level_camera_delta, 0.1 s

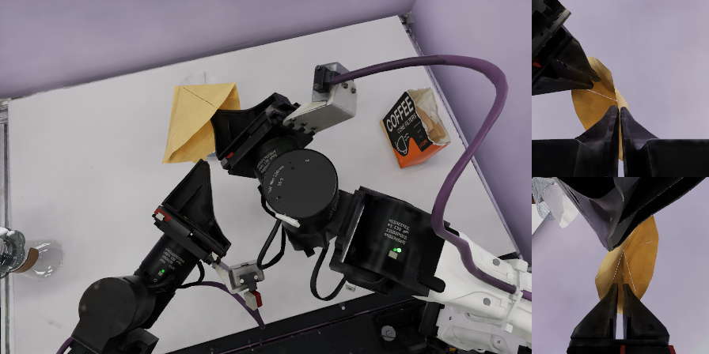R -53 377 209, -42 16 89, -62 -77 -15, 5. L -82 425 152, 58 -8 81, -11 98 18, 1. Camera 781, 0 95 32, 100 0 0

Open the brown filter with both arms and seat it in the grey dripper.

R491502510501500498499 L500500500500500500499
